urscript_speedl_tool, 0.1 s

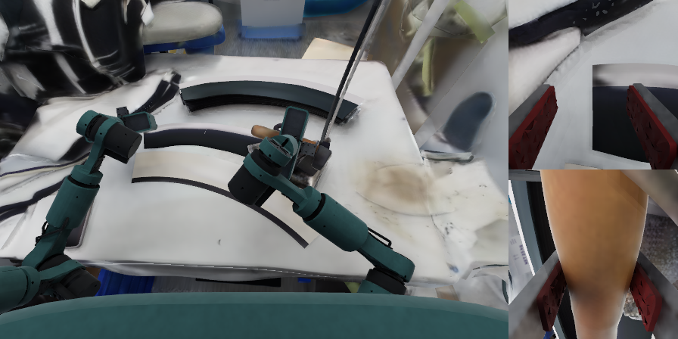R 97 496 394, 25 73 64, -26 69 -68, 33. L -366 544 491, -18 75 63, 96 0 28, 40. Base. Head 0 58. Camera 607, -1 85 53, 100 2 0

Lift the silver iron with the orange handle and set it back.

speedl(in_tool([0.025, 0.041, -0.041, -0.12, -0.04, -0.26]), a=5) # right
rq_move(255) # right
speedl(in_tool([0.000, 0.000, 0.000, 0.00, 0.00, 0.00]), a=5) # left
rq_move(136) # left
set_base([0.000, 0.000, 0.00])
set_head([0.00, 0.00])
